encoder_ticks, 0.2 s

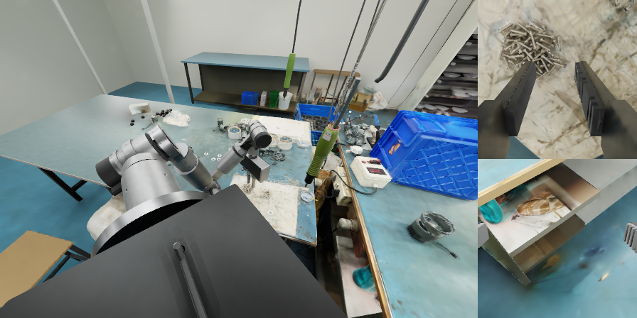R joints 65 -69 -69 -138 27 65 2, 398 -405 113, 78 -2 -63, -1 -100 1, 92. L joints -108 -82 100 -120 -16 136 -21, 435 427 68, 0 -1 -100, 3 -100 1, 27. Torso joints 649. Base. Head 57 43. Camera 112 48 677, 41 61 -67, 83 -56 0
2788,1258,1266,478,2359,2792,2076,92,816,1117,3190,680,1863,3594,1810,27,649,0,0,2048,2694,2538

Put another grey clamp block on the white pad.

2788,1258,1266,478,2359,2792,2076,92,795,1214,3151,752,1775,3528,1901,32,649,0,0,2048,2692,2538
